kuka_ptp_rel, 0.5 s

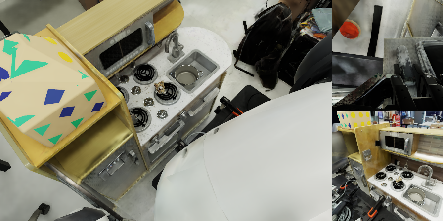R joints 54 22 10 -111 -18 115 151, 287 467 327, 7 -32 -95, 97 23 0, 20. Camera 191 364 976, 33 -30 -89, -68 -74 0

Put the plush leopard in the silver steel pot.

PTP_REL {A1 2.53, A2 0.00, A3 -2.64, A4 0.16, A5 0.89, A6 -0.03, A7 -0.55}
GRIP(37.8)
